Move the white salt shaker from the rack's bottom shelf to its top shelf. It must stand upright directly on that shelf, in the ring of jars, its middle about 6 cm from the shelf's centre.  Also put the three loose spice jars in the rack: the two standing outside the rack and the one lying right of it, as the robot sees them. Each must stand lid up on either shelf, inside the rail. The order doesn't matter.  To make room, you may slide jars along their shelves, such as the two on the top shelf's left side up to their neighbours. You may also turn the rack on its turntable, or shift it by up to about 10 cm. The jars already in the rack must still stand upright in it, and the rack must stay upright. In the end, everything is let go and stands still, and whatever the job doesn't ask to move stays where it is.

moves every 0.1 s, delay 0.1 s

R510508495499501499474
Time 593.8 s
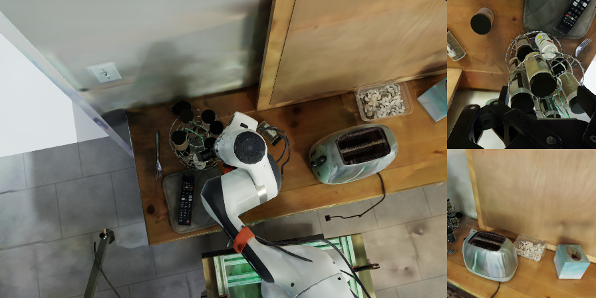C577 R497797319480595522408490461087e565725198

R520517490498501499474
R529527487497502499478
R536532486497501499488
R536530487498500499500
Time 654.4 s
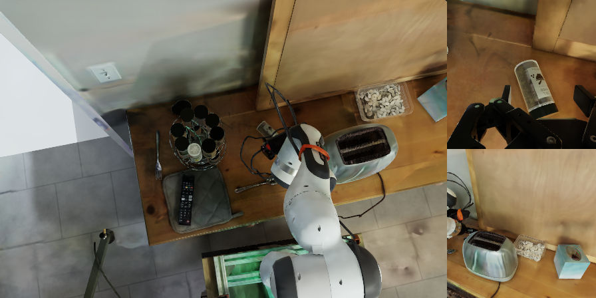C577 R544849346469570564589499545082e551719233

R498501501
hold
R499498499
R500498498
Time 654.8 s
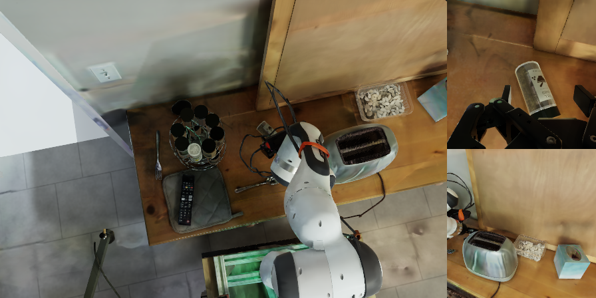C577 R543849346468570564589500545082e552719235

R500498498
R500498498
R500498498
R500498498
R501498498
R501498498
R500499498
R500499497
R500500497
R500501497
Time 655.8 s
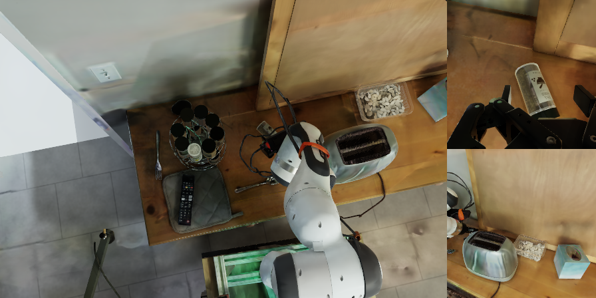C577 R543849346468570564589500545082e552719234

R500501498
hold
hold
hold
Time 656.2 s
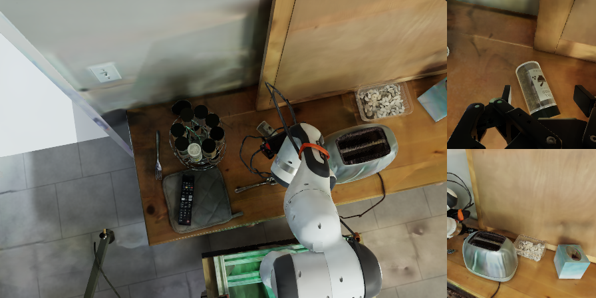C577 R543849346468570564589500545082e552719234

hold
R500507502
R500514503
R500521504
R500528505
R500529505
R500528507
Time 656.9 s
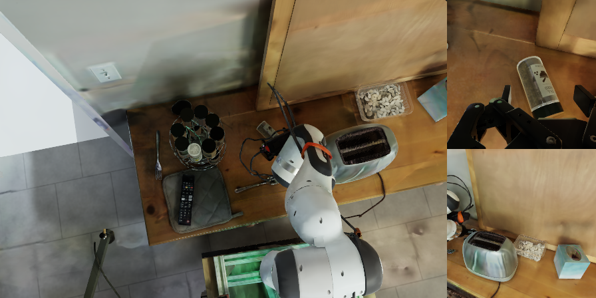C577 R543854345467570564589499546082e553720238

R500523509
R500520510
R500514510
R500511510
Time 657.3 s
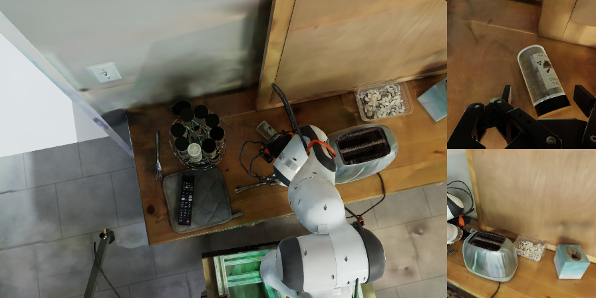C577 R543858344467570564589500546082e554720242

R501508509
R501506509
R501506508500502500460
R501506508500502500460
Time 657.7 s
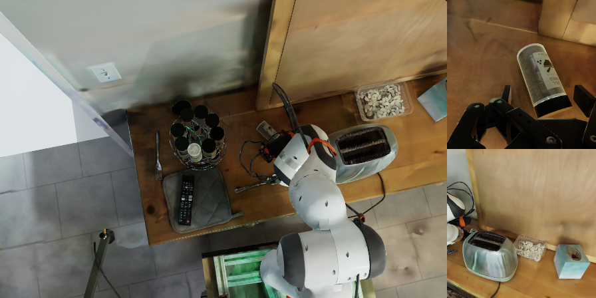C577 R543859345467570564589500546080e555721244

R501506506500501500460
R501505504499501500460
R500492502498499498460
R499478500498497497460
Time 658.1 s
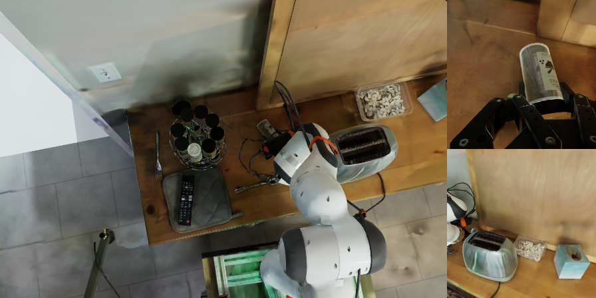C577 R543860347467569564589500546044e556721246

R495473496496494495460
R491469494494493494460
R487468491493492493460
R485468489493492493490
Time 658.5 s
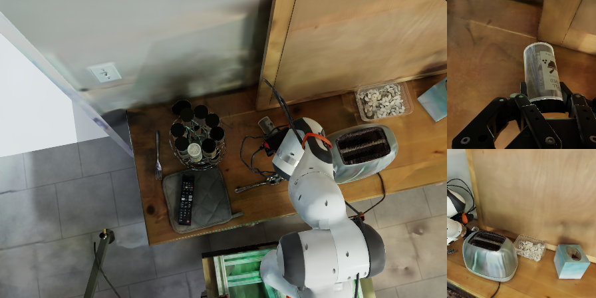C577 R542855348465574558585498553044e554720243

R485471487493492493490
R487475484493493493490
R489478482493493493490
R490479481493494493490
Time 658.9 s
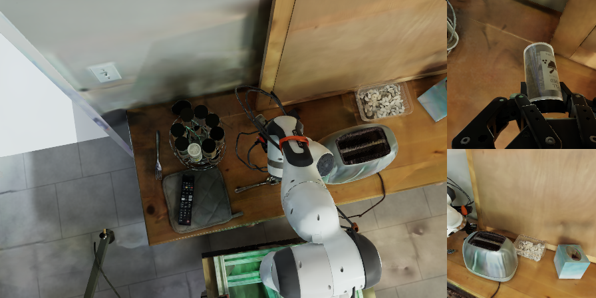C577 R539850348465579550580497560044e552720237

R489479480492493493490
R486478478492492493490
R486477477491491492490
R487477476490491492490
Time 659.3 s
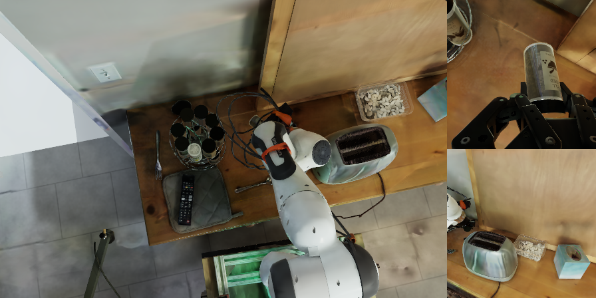C577 R534845346466586540572496569044e549719231

R487475474489490489490
R487472474488489487490
R485469474487488485490
R484467474486487483490
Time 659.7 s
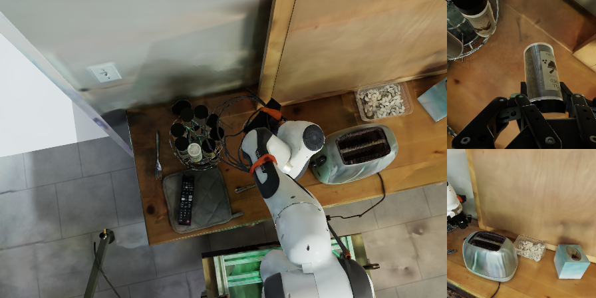C577 R530840342470592527563498578044e546720225

R485467473487488481490
R487468473487488479490
R489469472489489477490
R490470471490489475490
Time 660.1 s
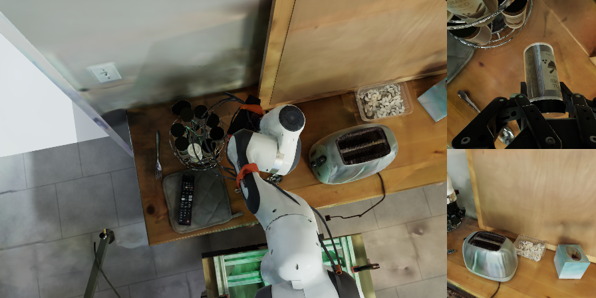C577 R523831335485598509546499589044e541721219

R492471470492490474490
R494472470494490473490
R496474470496491472490
R498474470498491471490e486508478
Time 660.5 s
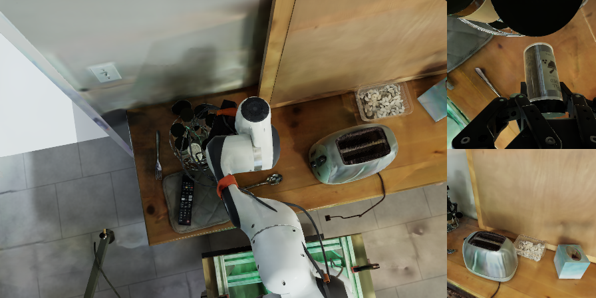C577 R519825328503600500534499594044e538722216

R498475471499491470490e486509477
R498476471501491471490
R496477471503491471490
R497477471504491471490
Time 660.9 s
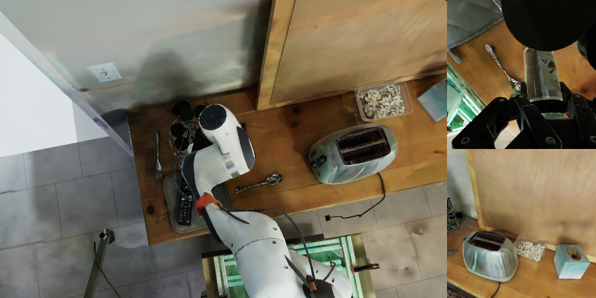C577 R515820319531595499519495598044e534724211

R497478472506490471490
R497478473507490471490
R497479474509489472490
R497480476510488472490
